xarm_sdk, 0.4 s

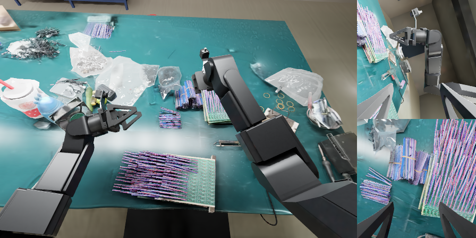R 633 -80 177, 34 10 -93, 28 -96 0, 64. L 482 153 225, 32 -94 11, -35 -1 94, 67. Base. Camera 219 24 651, 50 -1 -87, 2 -100 3
right.set_servo_cartesian([633.2, -80.1, 177.2, -179.9, -20.9, 16.1])
right.set_gripper_position(547)
left.set_servo_cartesian([481.7, 152.7, 225.3, 83.1, -19.0, 21.3])
left.set_gripper_position(572)
base.move(0.0, 0.0, 0.0)

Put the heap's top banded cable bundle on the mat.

right.set_servo_cartesian([667.2, -52.7, 160.4, -179.8, -21.6, 12.4])
right.set_gripper_position(560)
left.set_servo_cartesian([481.7, 152.7, 225.2, 83.1, -19.1, 21.2])
left.set_gripper_position(579)
